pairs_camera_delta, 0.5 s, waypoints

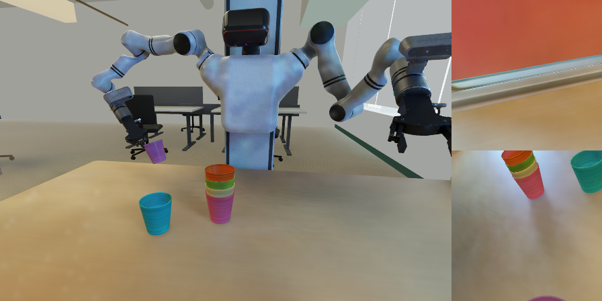R -321 -17 837, 58 80 -18, -77 47 -43, 3. L 345 -9 368, -34 74 -59, -91 -9 41, 64. Camera 341, 0 -96 -28

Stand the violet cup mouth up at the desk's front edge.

R: position x=-80 y=-34 z=+119 rotation rx=+7.4 ry=+4.7 rz=+17.7 grip=-3
